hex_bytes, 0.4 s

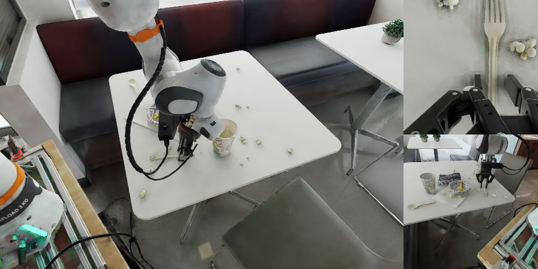R -64 610 450, -28 96 -3, -11 0 99, 36. Camera 624, 1 75 66, 100 -1 0

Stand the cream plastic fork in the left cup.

7F880B7F77F48067F6FFB
